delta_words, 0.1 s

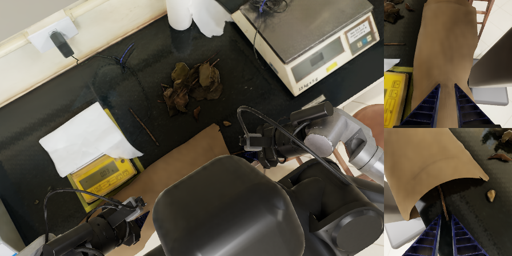R 157 989 187, -62 79 -3, -5 0 100, 20. L -130 933 17, 53 74 41, 61 1 -79, 27. Camera 1014, 0 97 25, 100 0 0

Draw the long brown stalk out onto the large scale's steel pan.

R left 1 down 5 near 1 tipaway 0 open 1 L right 0 tipaway 0 open 1
